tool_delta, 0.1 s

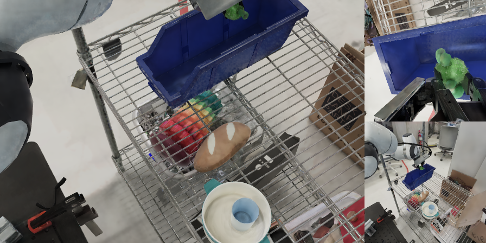R 101 653 641, 32 93 20, -86 37 -35, 32. Camera 825, 0 87 50, 100 0 0

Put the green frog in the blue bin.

R500505509500499500468
